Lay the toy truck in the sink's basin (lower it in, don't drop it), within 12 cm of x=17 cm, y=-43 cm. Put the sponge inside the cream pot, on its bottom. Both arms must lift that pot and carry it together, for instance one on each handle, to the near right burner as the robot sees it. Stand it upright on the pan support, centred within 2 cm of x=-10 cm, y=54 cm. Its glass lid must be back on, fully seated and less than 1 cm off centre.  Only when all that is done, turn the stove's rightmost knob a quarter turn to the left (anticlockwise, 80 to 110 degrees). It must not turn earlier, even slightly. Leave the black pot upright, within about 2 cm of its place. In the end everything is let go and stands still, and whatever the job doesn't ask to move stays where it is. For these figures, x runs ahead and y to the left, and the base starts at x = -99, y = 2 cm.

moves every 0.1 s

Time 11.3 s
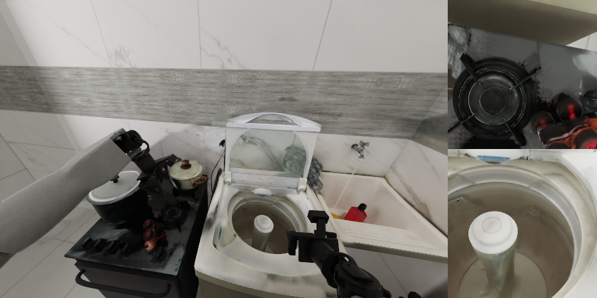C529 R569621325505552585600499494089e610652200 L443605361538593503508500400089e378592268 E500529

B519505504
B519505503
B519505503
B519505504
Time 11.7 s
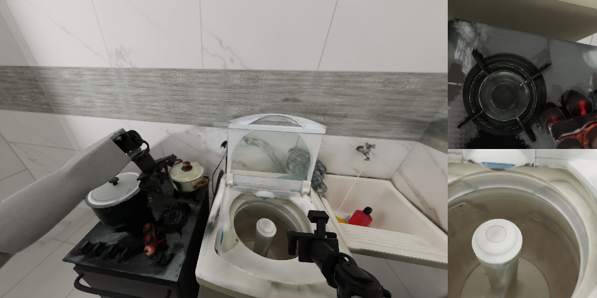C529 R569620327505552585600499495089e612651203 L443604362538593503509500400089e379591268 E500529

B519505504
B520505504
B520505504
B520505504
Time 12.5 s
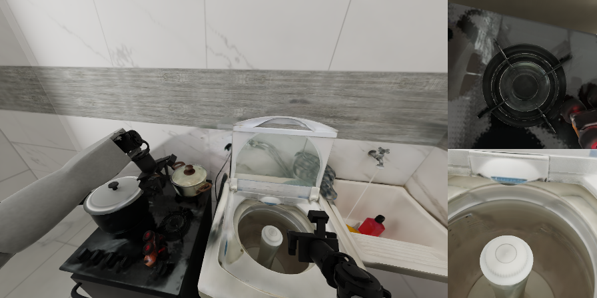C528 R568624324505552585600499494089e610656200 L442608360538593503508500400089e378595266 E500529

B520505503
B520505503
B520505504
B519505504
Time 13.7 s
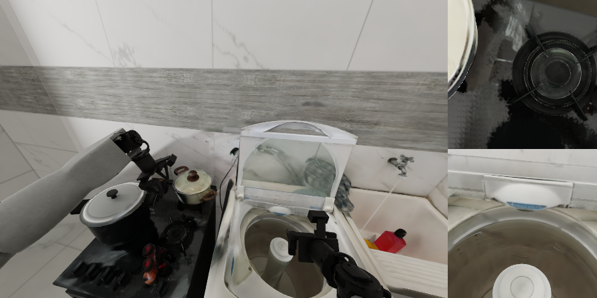C528 R565621326505552585600499494089e607652201 L439605362538593503508500400089e374591269 E500529

B515504503
B510503501
B505502500
hold
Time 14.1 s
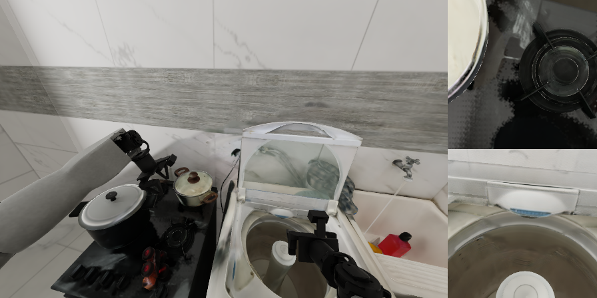C527 R568618326505552585600499494089e609649202 L442602362538593503508500400089e377588269 E499532

hold
hold
E442686
E442686
E468645
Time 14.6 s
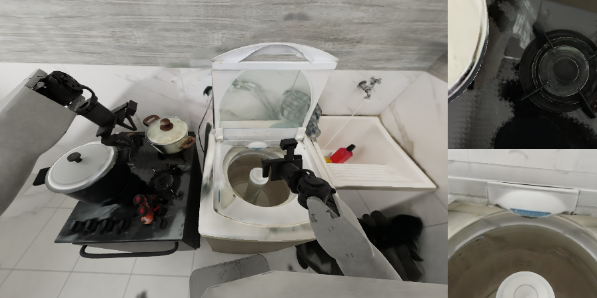C551 R551613331489552585599499514089e616644216 L420597341536593510527500404089e375583237 E488553

E501571
E501517
hold
hold
R513499505501502499500 L500497504500501500500
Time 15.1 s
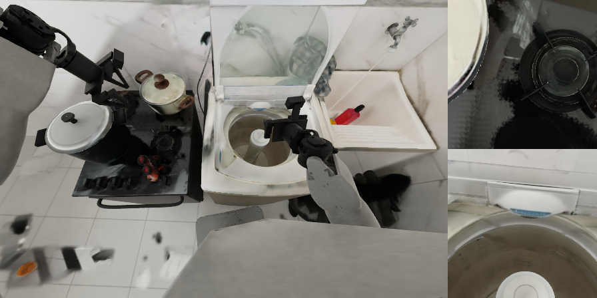C565 R550608333489552585599500513089e615639218 L419592344536593510527500404089e373579240 E488566

R526499510501505498500 L499496508500502499500
R536501513501506497500 L499495510
R536502513501506497500 L501495510500502499500e497482507
R535502512501506497500 L501496509e494477506
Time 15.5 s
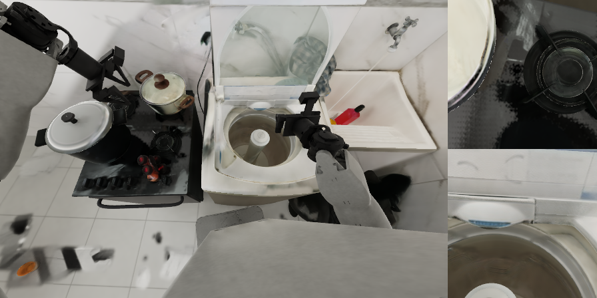C565 R563607338498550586600496504089e620637217 L420593347538592507524498403089e374577243 E488566

R534502512501506497500 L498491510501502499500e495478506
R534501513501505497500 L492485511
R535502513501506497500 L494487511502500500500
R525501509501504498500e508494497 L499495507
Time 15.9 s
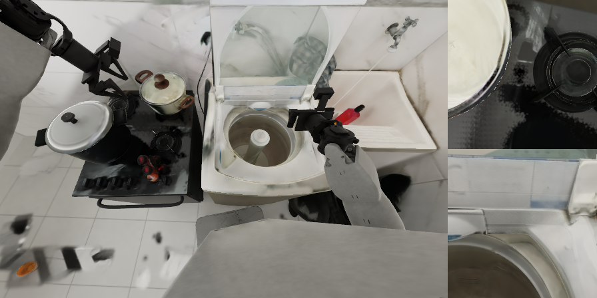C565 R577608343507548587600493496089e625634216 L417589350539592509523500403089e373571245 E488566

R524502508501504498500 L501499506499502499500e497484504
R530501511501505498500 L501498507e496480504
R537501513501506497500 L498491510501502499500e497480506
R525500509501504498500 L494484509503500500500
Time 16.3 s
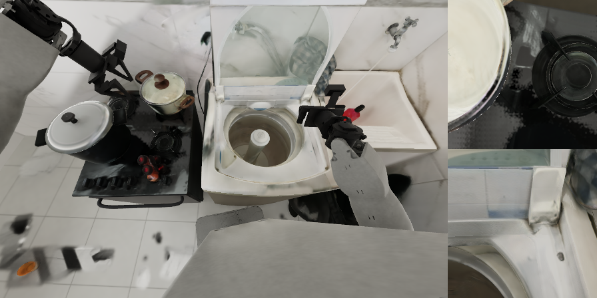C565 R588608347514547587599491489089e628632215 L419590353540592506520498402089e373567248 E488566

R524501509501504498500 L495488508
R529501511501505498500 L498496507500501499500
R537501514501507497500 L499499508e500487506
R527500509501505497500 L501498506e498484504
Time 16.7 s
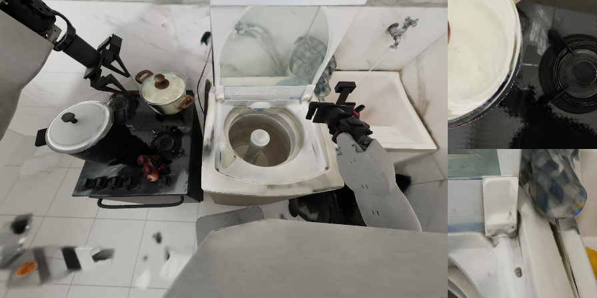C565 R599608351521545587598488482089e631630215 L418590355541591505519497402089e373565249 E488566

R525500509501504498500 L500491508502501500495
R529500511501504498500 L498485510503501499495
R538500514501506497500 L498491510501501499500
R526500510501505497500 L500497507e501489506
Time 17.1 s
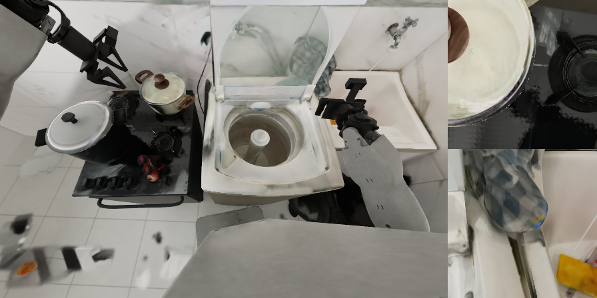C565 R611608355528543586596485476089e634628216 L417587358541591507518499402084e373562251 E488566

R524500509501504498500 L503499506499502499500e501487506
R529499511501505498500 L501494508
R537500514501506497500 L498486512502501499500
R528499510501505497500 L500492508
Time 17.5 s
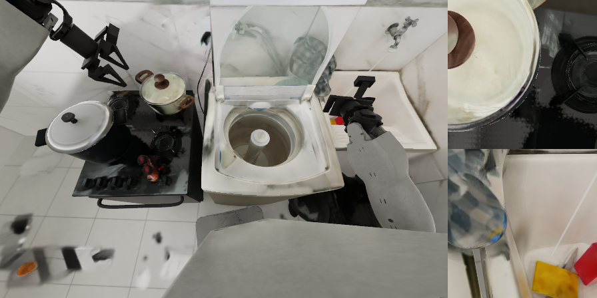C565 R623609358535541584593483469089e636626217 L417586361542590506516499401084e374559253 E488566

R525498510502504498500 L502496507500502499500e501489505
R529497512502505498500 L501497506e501487505
R537499514502506497500 L499493510501501500500
R527497511501505498500 L500488510
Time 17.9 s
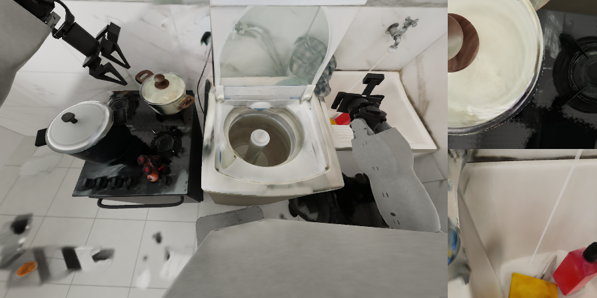C565 R634610362542538582591481462089e638625219 L417585363543590505514498401084e374556256 E488566

R524499511500503498500e500499508 L501493508501501499500
R528500514500503498500 L501496508500502499500e502489507
R536503516500505498500 L501497509e503487507
R527502511500504498500 L500493507501501500500
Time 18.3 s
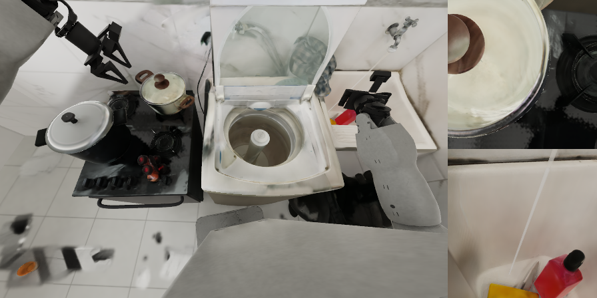C565 R645612367547538580588478458089e639624222 L416586365543590503512497401084e375553258 E488566

R523503513499501498500 L501487509503501499500
R525506516497499498500 L501492509501502499500
R533510519496499498500 L501496509
R524505514 L503498506e503488506
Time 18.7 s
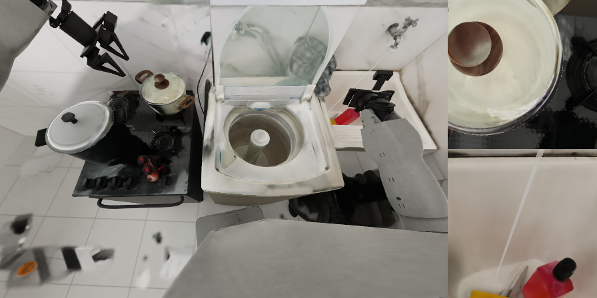C566 R656612371547540579588475460089e645616224 L417580366545589504511499401084e378549258 E488566

R519509515495497499500 L502498506500502499495e502487506
R516516518492493500500 L500492510501502499495
R521522520490493499500e530465514 L500488512
R517523519489491499500e533458516 L502493511501502499500
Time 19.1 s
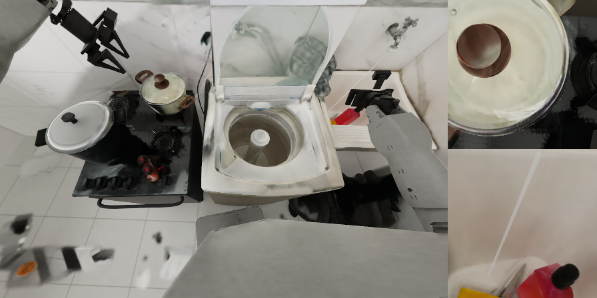C566 R662619376542547578591473468089e651610227 L416579369545589504510499401079e379546260 E488566

R511526520487487500500 L503496511500503498500
R508517514490491500500 L503498508e505489509
R510517513491492499500 L503498509500502499500e505487509
R503521517489488501500e519462523 L502495512
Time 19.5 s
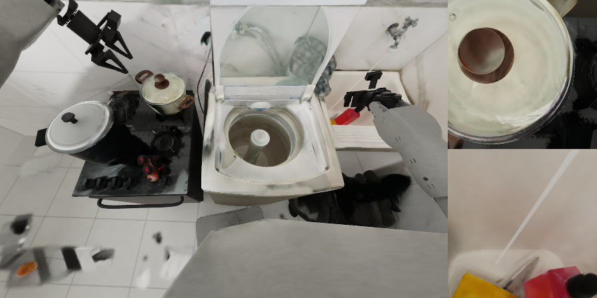C566 R664627382530558576594471485089e660598233 L417581371547588501506497400079e381544263 E488566

R503518511491491501500e517465518 L503490511
R512509513491492499500e516464522 L505496509501502499500
R509512518490488499500 L504500509500503498500
R507517518487486499500 L505504510e509493511
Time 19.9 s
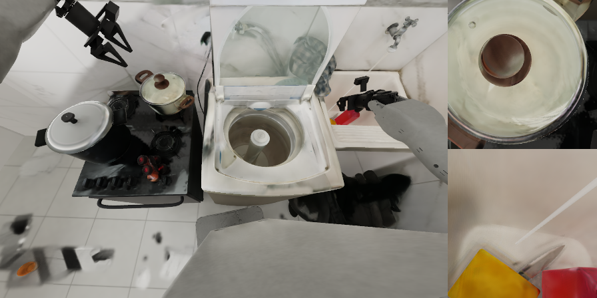C566 R664640386515572568596472508089e666585242 L417579376548588501504499400079e384542267 E488566

R510513517488486498500 L506505509500502499500e508492510
R507516515486484498500e497481534 L505504509
R508518512484482497500e494484536 L507499510
R509517510482480495500e492486537 L506503507500501499495
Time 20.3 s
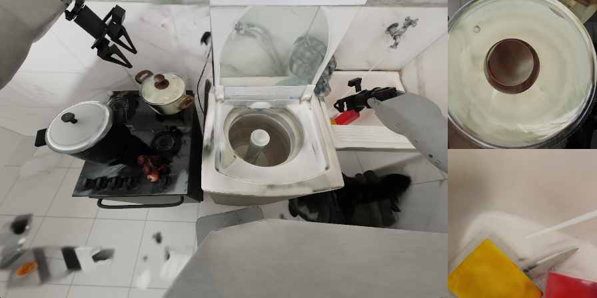C566 R664647389506580559593474526089e665582250 L419581378548588501502500400079e387542270 E488566

R509517508481478494500e489488539 L506506505500501499495
R511515506480476493500e488488539 L506508504
R511513503479474492500e487489540 L506509502
R510513500477472491500e485490540 L506508502
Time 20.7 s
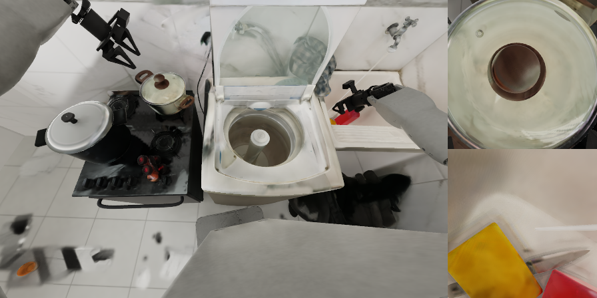C566 R666652389500587549586475545089e663580257 L421584380549587501502500400075e388543271 E488566

R510513498477471490500e483492541 L506507502
R511512496476470489500e481493541 L506507502
R509511495476471489500e480495541 L505507501500501499500
R507509495480476491500e482496534 L504505501
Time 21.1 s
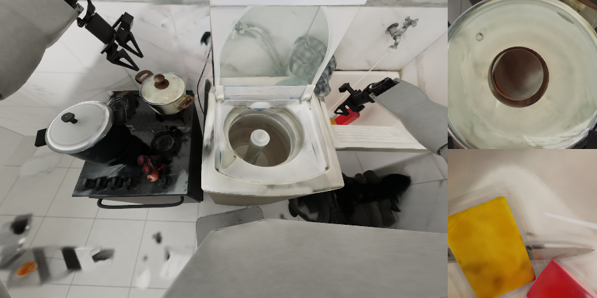C566 R668656388498594533572478566089e660579264 L422586380549587500501500400075e389544272 E488566

R507506496482478491500e482497532 L504505501
R506503498484481492500e483498529 L504505501
R504500501488485494500e485498524 L504504501
R500499504492489496500 L504505500
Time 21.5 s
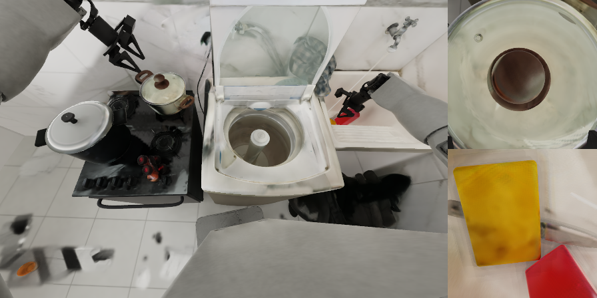C566 R671660386501599514554487583089e655579273 L423588380549587500501500400075e389545272 E488566

R498500503494491497500 L505506500
R498500502497495499500 L504505500
R499499502 L503503500
R499498501
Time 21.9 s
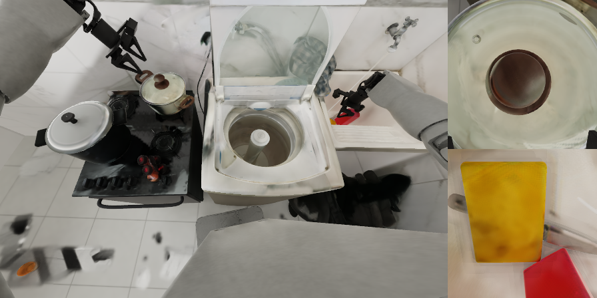C566 R670660386502599510548490587089e653579276 L423589380549587500501500400075e389545272 E488566

R500498501
R500498501
hold
R500498501
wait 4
R499510499 L504506500
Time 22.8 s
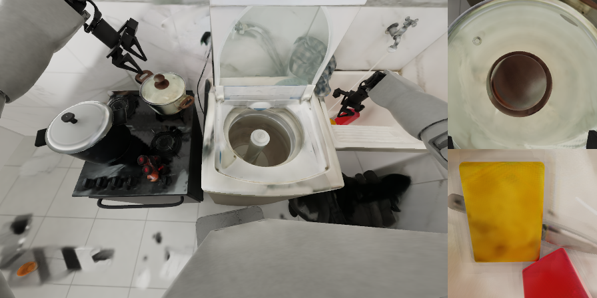C566 R670660386502599510548490587089e653579276 L424589380550587500501500400075e389545272 E488566

R499522497500501500500 L509512500
R497533496500502500500 L512517499
R493539494499502500500 L513518499
R493538495 L511515500
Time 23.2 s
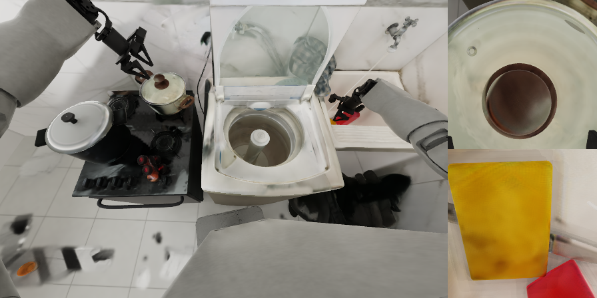C566 R671669386503599511551489586089e650583277 L428595381550587501501500400075e389547272 E488566

R495534496499501501500 L510513500
R497529498 L509512500
R498526499 L508512499
R498522500 L507512499
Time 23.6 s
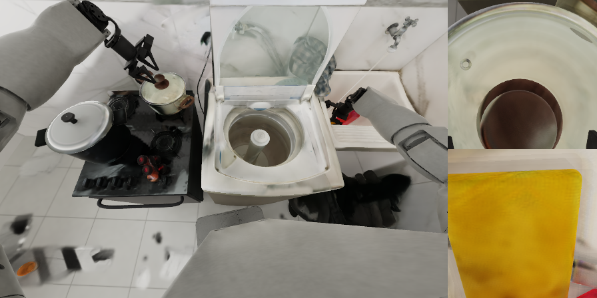C566 R670682385502599510552490585089e644589280 L432601381550587501501500400075e390550273 E488566

R497520501 L506511499
R497517503 L506511500
R497516504 L506510500
R497509503500500500491 L504506500500500501491
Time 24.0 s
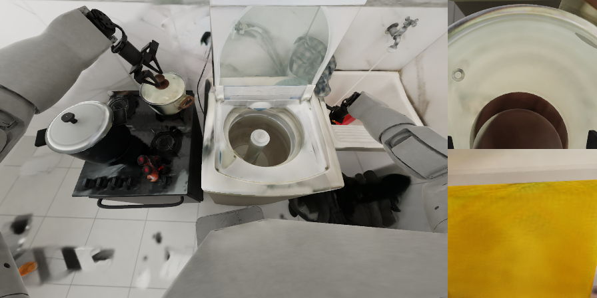C566 R670688385502599510552491585087e638592284 L434605380550587500501500400073e391552273 E488566

R497503501500500500491 L501502499500500501491
R497500501501500500482 L499499500500500500482
R499500500500500499482 L498498501500500500482
R499501500500500499482 L498498500500500500482
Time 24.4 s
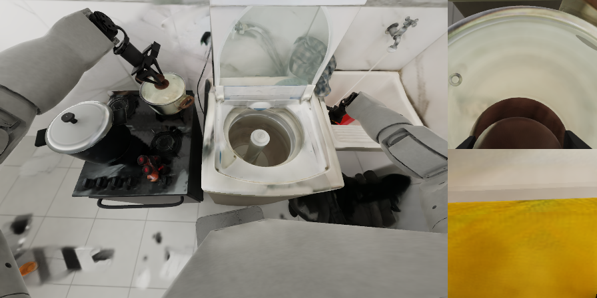C566 R669689386502599510551490585069e637592284 L435605381550587501501500400047e391552273 E488566

R499500500500500500482 L499498500500500501482
R500500499500500500491 L499498499499500500482
R501500499500500500491 L498498500500500500491
R500500500500500500491 L499499499500500500491
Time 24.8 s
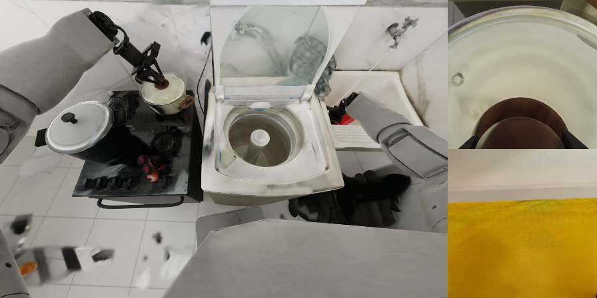C566 R669689386502599510551490585069e638592284 L435605381550587501501500400046e391552273 E488566

R500497499 L499492499499500500491
R499493499 L500485500
R498488497 L500480499
R496484496 L500475500
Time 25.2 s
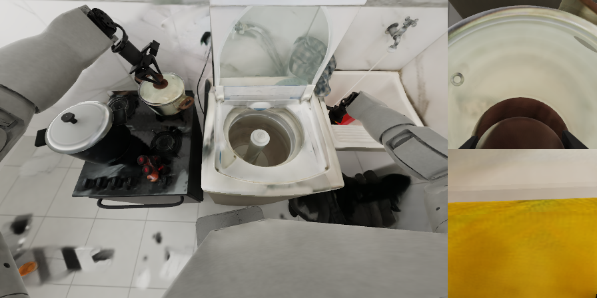C566 R668687385503599510551490585069e641591282 L434603379549587498501498400046e391551273 E488566

R495475494 L493471501
R495467493 L487469500
R496462492500498501490 L474472496
R499460491500497502490 L465477494
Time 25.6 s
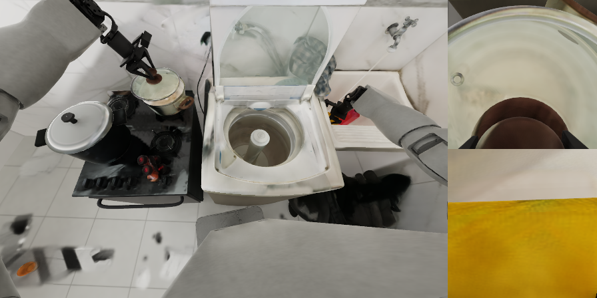C566 R665675383501599510550491586069e650586276 L429596378549587497500497400046e389548272 E488566

R501468491500497502490 L467483494
R501468490501494503490 L470485495
R498466489501491504490 L472483495
R495463488501488506490e519483482 L471482495
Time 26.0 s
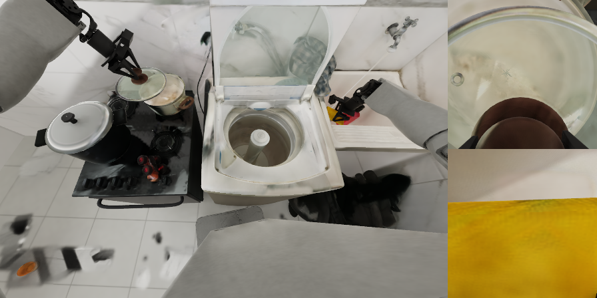C566 R663665380496599511543492590069e657579270 L418594375549587497500497400046e385547268 E488566

R501473493501493503490e512489488 L481484498
R502476491500493503490 L479485498
R498474487499491505490 L476484496
R493465487500488506490 L472483495
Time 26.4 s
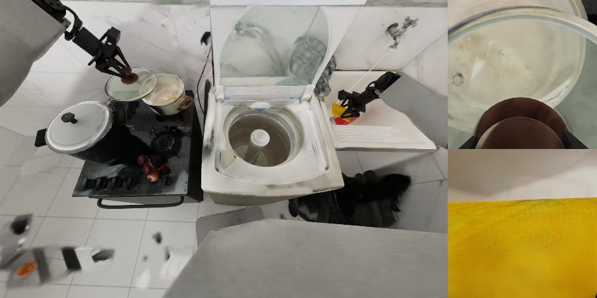C566 R662653377488599511533494594069e662574265 L410592372549587497500497400046e383546266 E488566

R497474492501492504490 L478484498503499499490
R502471493501493503490 L477484497
R499468491501491505490 L476484496
R494463488501488506490 L472483494
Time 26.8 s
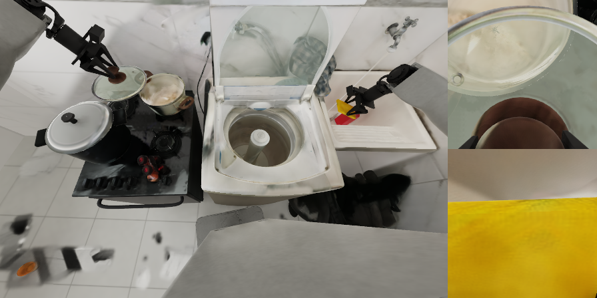C566 R659641373478597510519495598069e666567261 L399589370548587497499497400046e381545263 E488566

R499472493501493504490 L480484498
R501472492501493503490 L478484497
R498469491501490505490 L476484496
R494463489501488506490 L473483494
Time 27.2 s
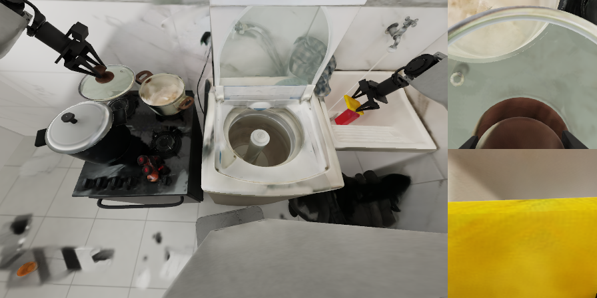C566 R658630370470595508507494600069e669561258 L390586367548588497499497400046e380544262 E488566

R498473494501493504490 L481485498
R499472493501493504490 L482485498
R497468492501491505490 L484486499
R497467492502491505490 L485486498
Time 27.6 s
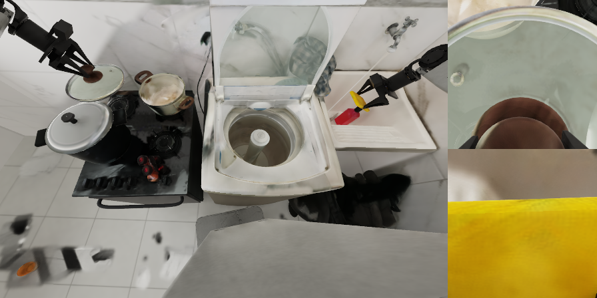C566 R655620367463593504496494600069e671557256 L382584365548588498500497400046e379543261 E488566

R499470495502493503490 L488486500
R501481497501496502490 L494488501
R499485498501496502490 L498490502
R498486497501496502490 L500491503e499491499
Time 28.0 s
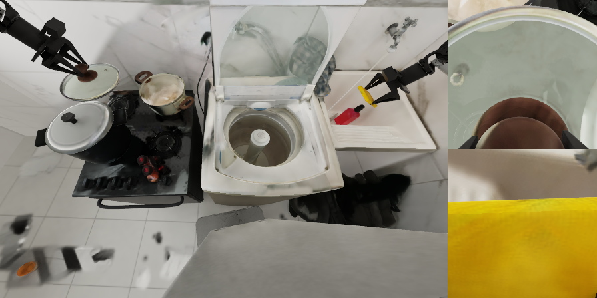C566 R656613365460592503490492599069e672554255 L380583364549587498500498400046e379542261 E488566

R498486497500496502490 L501491503e499491499
R498486498500496502490 L500490503
R498487499501497502490 L500494503
R499488500501498502490
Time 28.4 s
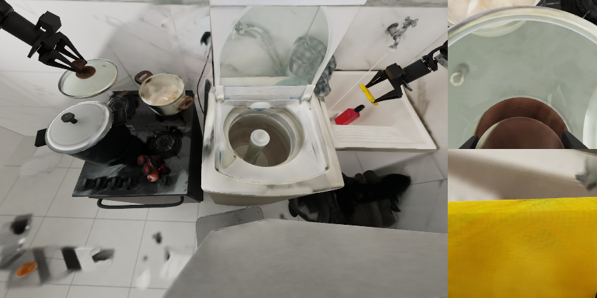C566 R654609364457590501485492599069e672554255 L380580365549587500500500400046e379540261 E488566

R500490498501498501490 L500503499
R500489498501497501490
R500490499 L501498501
R500493500
